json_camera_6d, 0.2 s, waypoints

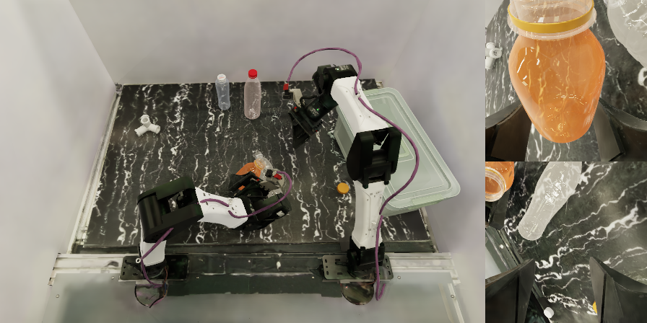R 177 -68 946, -61 53 59, 46 -37 81, 57. L -6 64 975, -14 -68 72, 71 44 56, 56. Camera 944, -2 -50 -86
{"right": {"position": [0.177, -0.068, 0.946], "rotation": [-0.644, -0.765, 0.011, 0.457, -0.373, 0.807], "gripper": 0.057}, "left": {"position": [-0.006, 0.064, 0.975], "rotation": [0.692, -0.588, -0.420, 0.708, 0.436, 0.555], "gripper": 0.056}}

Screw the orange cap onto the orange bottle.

{"right": {"position": [0.219, -0.050, 0.944], "rotation": [-0.784, -0.620, -0.023, 0.393, -0.525, 0.755], "gripper": 0.058}, "left": {"position": [-0.006, 0.064, 0.975], "rotation": [0.691, -0.588, -0.421, 0.709, 0.436, 0.555], "gripper": 0.016}}
